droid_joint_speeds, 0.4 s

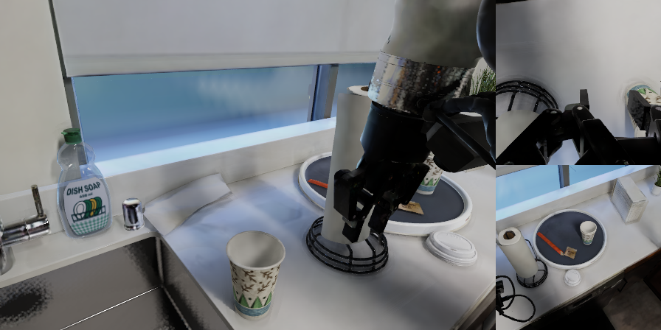R joints 10 -17 23 -138 5 129 23, 396 266 179, 9 3 -100, -11 99 2, 41. Camera 140 548 416, 84 -36 -41, -38 -92 5

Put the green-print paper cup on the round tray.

[0.07, 0.59, 0.17, 0.46, -0.58, 0.13, 0.56, 0.51]
